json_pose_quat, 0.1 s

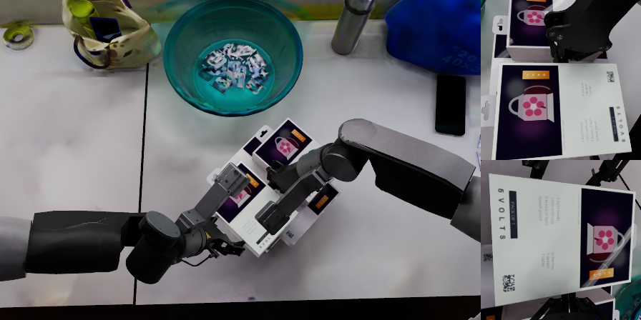R 381 -82 156, 7 40 -91, 68 65 34, 0. L 284 17 154, 20 -38 -90, -71 -69 14, 70. Camera 147 -9 1021, 32 -1 -95, -2 -100 0
{"right": {"position": [0.381, -0.082, 0.156], "rotation": [0.044, -0.362, -0.909, -0.203], "gripper": 0.000}, "left": {"position": [0.284, 0.017, 0.154], "rotation": [0.144, 0.905, -0.364, 0.169], "gripper": 0.070}}

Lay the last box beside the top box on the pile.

{"right": {"position": [0.370, -0.074, 0.151], "rotation": [0.058, -0.355, -0.910, -0.207]}, "left": {"position": [0.296, 0.014, 0.154], "rotation": [0.145, 0.903, -0.360, 0.184]}}
